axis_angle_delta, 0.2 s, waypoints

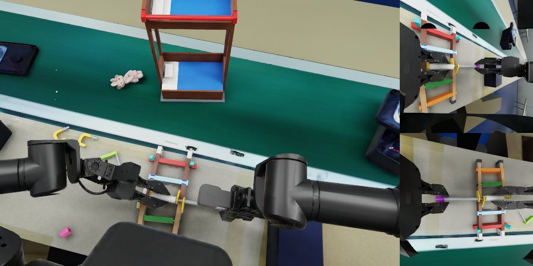R 252 -90 41, -2 21 -98, 100 7 0, 20. L 236 99 49, 4 -70 -72, -100 -7 1, 19. Camera 126 -43 881, 38 10 -92, 25 -97 0

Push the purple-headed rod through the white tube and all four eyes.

right position: 0.0 0.0 0.0; rotation: -0.08 0.15 -0.99 0.1; gripper: 0.0
left position: 0.1 -0.1 -0.6; rotation: 0.87 -0.49 0.10 1.0; gripper: 0.0
